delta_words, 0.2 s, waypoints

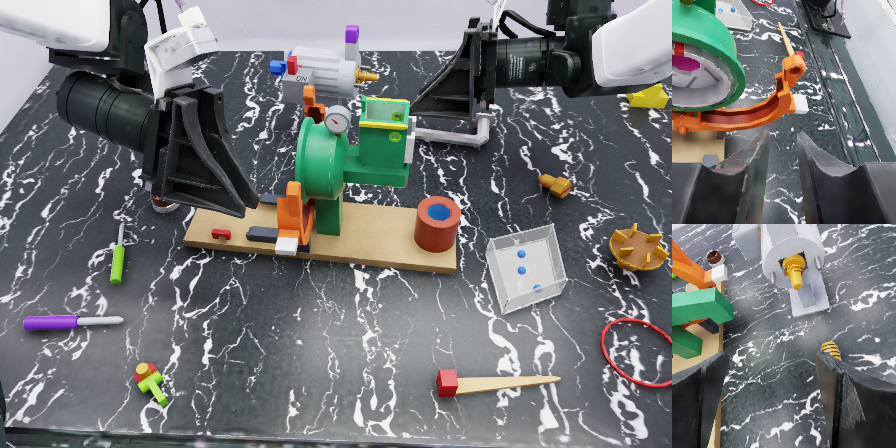R 107 377 565, -96 17 24, 28 32 91, 75. L -101 352 359, 92 16 -35, -26 -41 -87, 24. Camera 483, -1 74 67, 100 2 0

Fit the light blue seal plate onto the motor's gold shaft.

R right 30 down 2 near 35 tipnear 1 ccw 2 tipright 6 open 6 L open 1
